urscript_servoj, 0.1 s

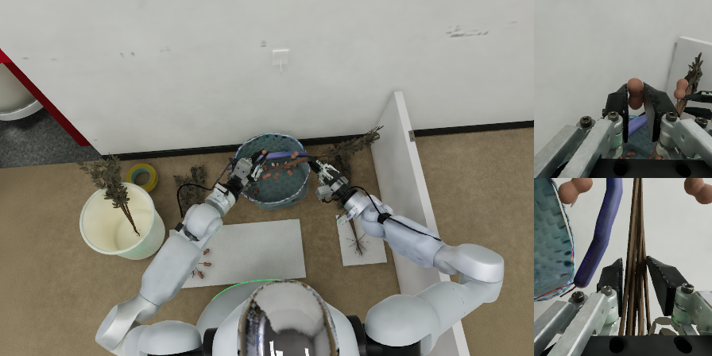R joints -26 36 -51 81 -24 8 38, 571 -155 378, 80 60 -2, 13 -14 98, 21. L joints 48 -56 4 -107 -34 17 2, 561 -2 486, 75 -63 -19, -65 -76 -3, 13. Camera 22 17 1636, 37 -2 -93, -9 -100 -2
servoj([-0.4478, 0.6216, -0.8987, 1.4187, -0.4161, 0.1330, 0.6692]) # right
rq_move(199) # right
servoj([0.8414, -0.9847, 0.0701, -1.8711, -0.5875, 0.2903, 0.0325]) # left
rq_move(219) # left

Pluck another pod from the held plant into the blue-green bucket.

rq_move(255) # right
servoj([0.8508, -0.9734, 0.0608, -1.8657, -0.5918, 0.2749, 0.0446]) # left
rq_move(174) # left
